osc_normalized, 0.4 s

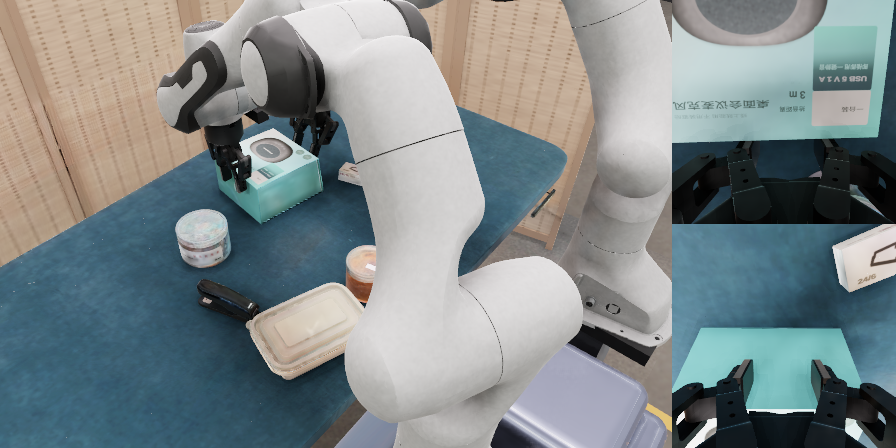R 646 -160 84, 4 35 -93, -99 11 0, 48. L 666 33 89, -2 -3 -100, -99 11 2, 47. Camera -151 606 820, 51 -55 -66, -74 -68 0

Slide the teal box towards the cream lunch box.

[-0.412, 0.168, 0.014, 0.001, 0.005, 0.008, -0.14, -0.411, 0.167, 0.014, 0.000, 0.000, 0.000, -0.11]
